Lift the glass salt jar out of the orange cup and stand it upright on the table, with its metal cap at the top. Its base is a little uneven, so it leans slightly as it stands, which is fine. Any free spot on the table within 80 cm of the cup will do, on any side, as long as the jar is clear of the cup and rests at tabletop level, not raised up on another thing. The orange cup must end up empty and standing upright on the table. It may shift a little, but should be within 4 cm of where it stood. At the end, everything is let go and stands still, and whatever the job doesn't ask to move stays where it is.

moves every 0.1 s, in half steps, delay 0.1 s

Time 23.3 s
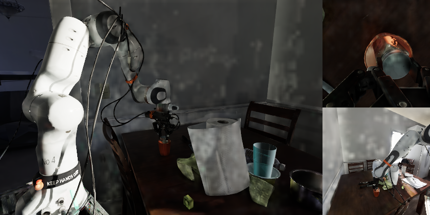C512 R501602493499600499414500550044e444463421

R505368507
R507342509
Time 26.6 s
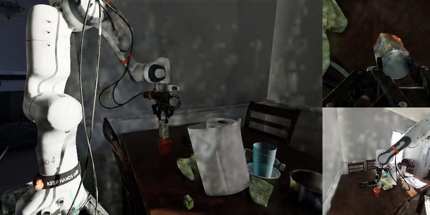C512 R502574486500600500414500551044e433452405

hold
hold
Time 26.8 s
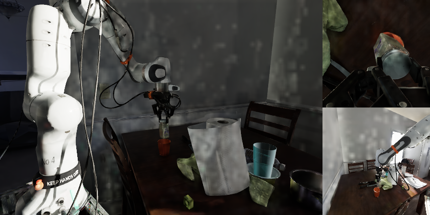C512 R502574486500600500414500551044e433453405

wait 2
R497500474
R498500450
R499502422
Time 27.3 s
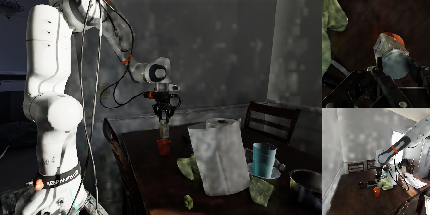C512 R503574486500600500414500551044e433453405

R494500398
R491496402
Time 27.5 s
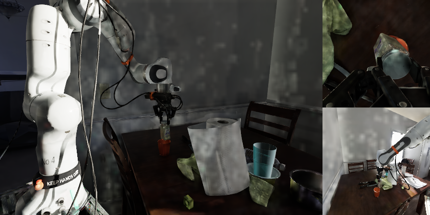C512 R504575481499600499414500551044e433452404

R487510407
R486528411
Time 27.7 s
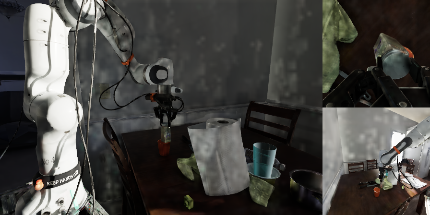C512 R504576476499600498414500551044e432452403

R484540417
R484560433
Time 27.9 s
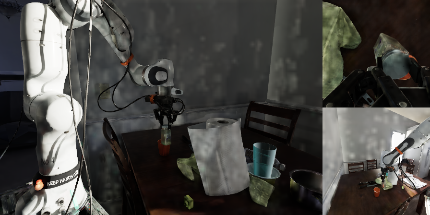C512 R505577471499600499414500551044e431451400

R486572449
R488578463
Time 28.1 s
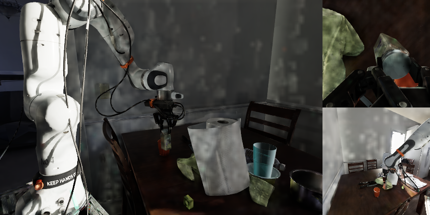C512 R504583465499600499414500551044e432451400

R491578477
R496574484
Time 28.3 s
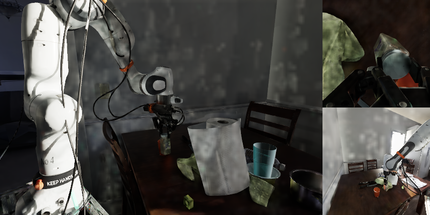C512 R503588463499600499414499551044e433451401

R499562490
R499550492
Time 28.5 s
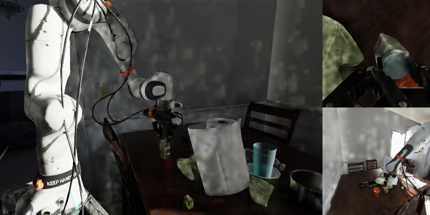C512 R503593462499600499414500551044e435452403

R499540492
R497530494
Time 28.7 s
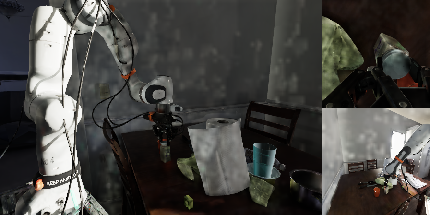C512 R503597462499600499414500551044e437454406

R497526494
R495522494
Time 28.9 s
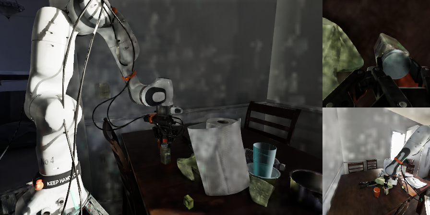C512 R503600462499600499414500551044e438455407

R496522496
R496516496
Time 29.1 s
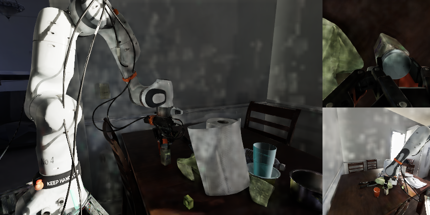C512 R503601462499600499414500551044e439455408

R496514496
R494514497
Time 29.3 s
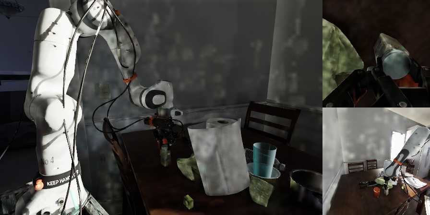C512 R503603462499600499414500551044e439456409

R494510497
R494508497
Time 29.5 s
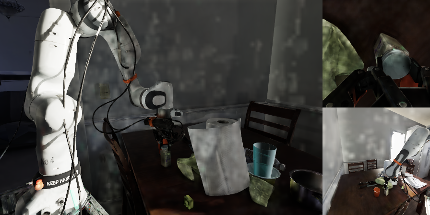C512 R503603462499600499414500551044e440456409

R494508497
R494508497
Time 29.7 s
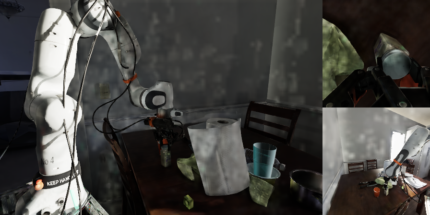C512 R503603462500600499414500551044e440456409

R493508495
R493508493
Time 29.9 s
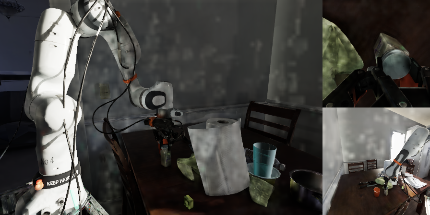C512 R504603462500600500414500551044e440456409

R491508493
R491508493
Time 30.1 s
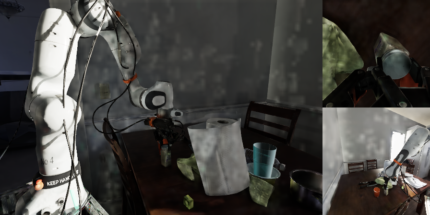C512 R504603462500600500414500551044e440456409

R491508493500498500540
R491508493500498500540
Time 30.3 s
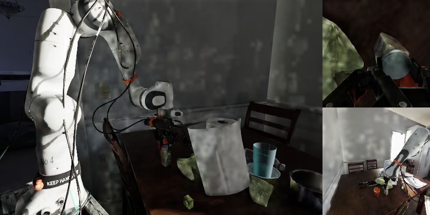C512 R504603462500600500414500551044e440456409

R491508491500500500540
R493506493498500502538
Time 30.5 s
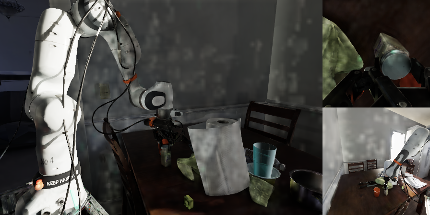C512 R503604462500600501414500551055e440456409

R495502494498500500529
R500498498500500500519
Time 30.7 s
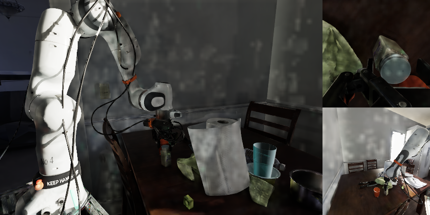C512 R503604461500600500414500551073e440456409

R500496500500500500510
hold
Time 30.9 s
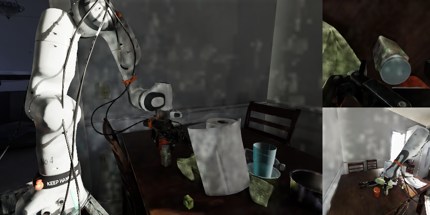C512 R503604461500600500414500551087e440456409

hold
hold
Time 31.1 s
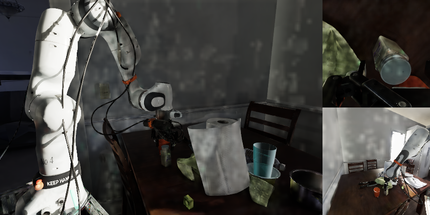C512 R503604461500600500414500551088e440456409

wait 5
R500478500
R500458500
R500428498
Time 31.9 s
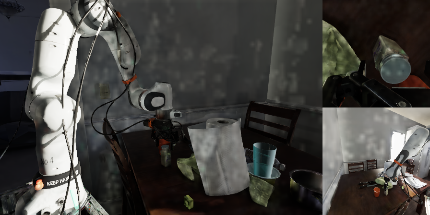C512 R503604461500600500414500551088e440456409

R498406496
R497402492
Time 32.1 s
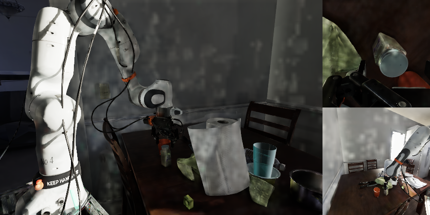C512 R503599462500600501414499550088e438454406

R499410492
R499440490
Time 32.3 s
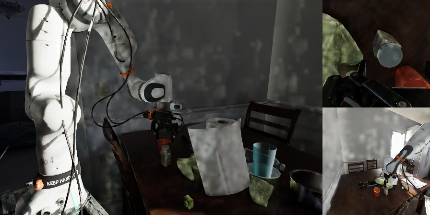C512 R503594463500600502413499550088e435452403

R499468488
R499490488494504501500
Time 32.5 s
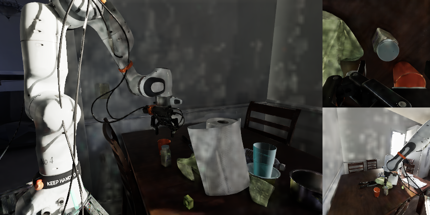C512 R503587463500600502413499549088e432451399

R499502488494504501500
R501504490494504501500
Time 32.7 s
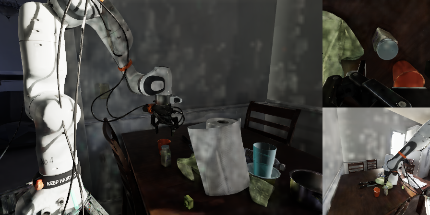C512 R503586462500600502413499549088e431450398

R501504490
R501504494
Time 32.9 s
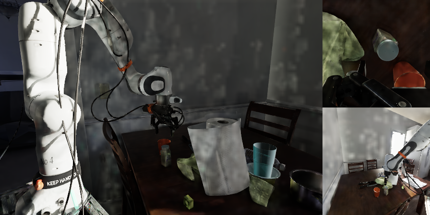C512 R503586462500600501413499550088e431450398

hold
hold
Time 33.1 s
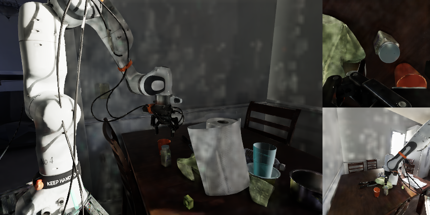C512 R503586461500600500414500551088e431450398

R498502504
R499502506
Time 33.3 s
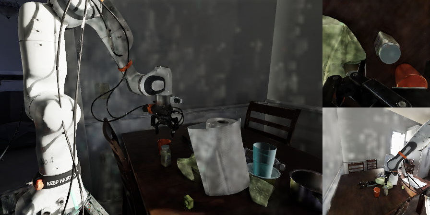C512 R503586461500600500414500551088e431450398

R500500504
R500500504
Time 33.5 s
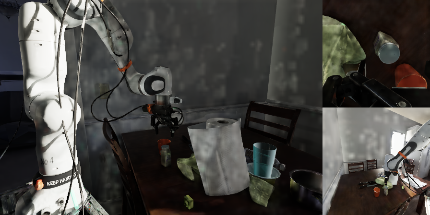C512 R502586461500600500414500551088e431450398

hold
hold
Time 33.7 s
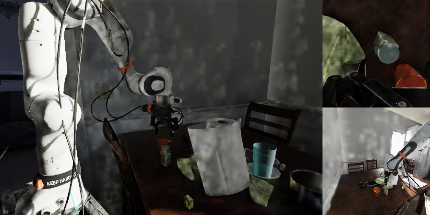C512 R502586461500600500414500551088e431450398

hold
hold
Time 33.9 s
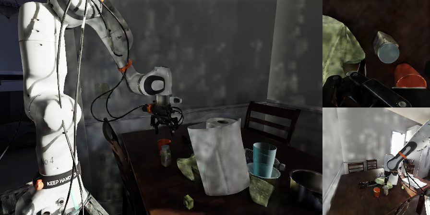C512 R502586461500600500414500551088e431450398

hold
hold
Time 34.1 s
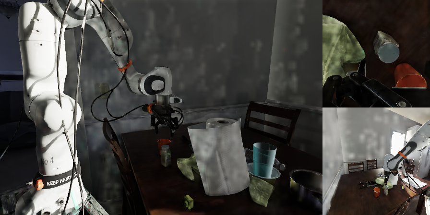C512 R502586461500600500414500551088e431450398

hold
hold
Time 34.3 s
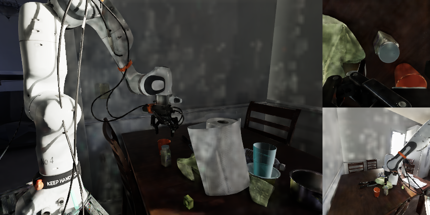C512 R503586461500600500414500551088e431450399

hold
hold
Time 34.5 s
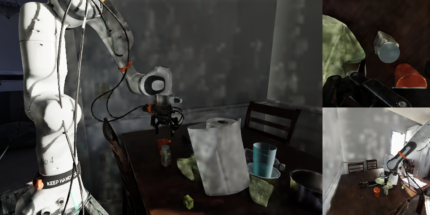C512 R503586461500600500414500551088e431450399

hold
hold
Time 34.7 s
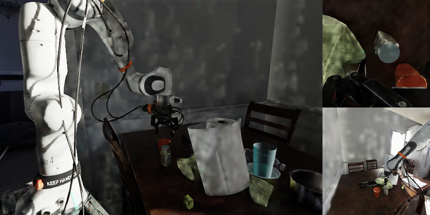C512 R503586461500600500414500551088e431450399

done
